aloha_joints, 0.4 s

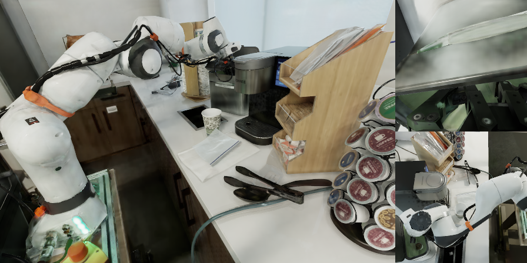R joints 23 55 2 -48 -18 123 27, 822 305 453, 41 -7 -91, -4 99 -9, 26. Camera 199 -551 762, 34 80 -49, 90 -43 -10
[0.397, 0.967, 0.029, -0.829, -0.314, 2.154, 0.468, 0.30]

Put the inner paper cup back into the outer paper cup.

[0.362, 1.032, 0.076, -0.732, -0.259, 2.094, 0.392, 0.30]
